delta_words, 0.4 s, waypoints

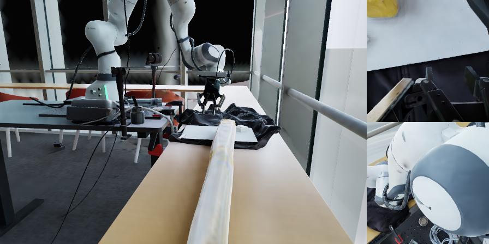R 118 247 1186, -18 85 -49, -95 -3 30, 46. Camera 325, 0 24 97, 100 0 0

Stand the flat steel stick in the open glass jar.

R left 99 down 4 near 148 tipnear 25 cw 6 tipleft 8 close 1
